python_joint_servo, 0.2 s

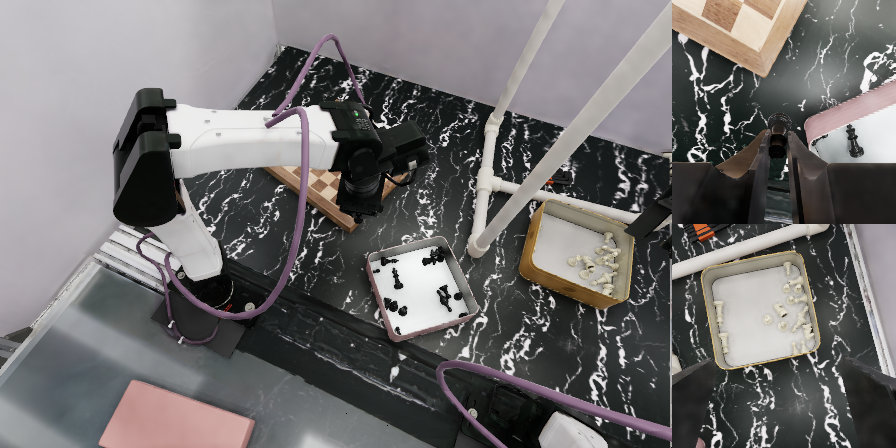R joints -6 59 66 -44 5 3, 292 -352 268, 79 -19 -58, -22 -98 2, 92. L joints -47 91 75 -62 -21 -58, 230 97 128, 40 8 -91, 22 -98 1, 12. Camera -120 -10 712, 45 20 -87, 42 -91 1
right.servo_j([-0.111, 1.023, 1.157, -0.766, 0.081, 0.057])
right.gripper.move(0.092)
left.servo_j([-0.829, 1.583, 1.303, -1.078, -0.374, -1.010])
left.gripper.move(0.012)

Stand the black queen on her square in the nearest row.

left.servo_j([-0.686, 1.524, 1.254, -0.995, -0.298, -0.803])
left.gripper.move(0.004)
